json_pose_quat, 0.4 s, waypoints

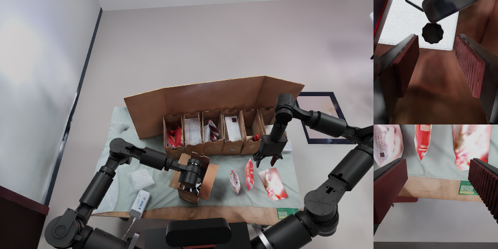R 314 -366 268, -11 -4 -99, 0 -100 4, 63. L 303 13 79, 9 9 -99, -95 32 -6, 38. Camera -102 14 1300, 55 -1 -84, -6 -100 -3
{"right": {"position": [0.314, -0.366, 0.268], "rotation": [0.020, 0.998, 0.000, -0.053], "gripper": 0.063}, "left": {"position": [0.303, 0.013, 0.079], "rotation": [0.061, -0.585, 0.809, 0.010], "gripper": 0.038}}

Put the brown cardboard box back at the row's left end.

{"right": {"gripper": 0.064}, "left": {"position": [0.299, 0.003, 0.204], "rotation": [0.020, -0.574, 0.819, 0.013], "gripper": 0.040}}
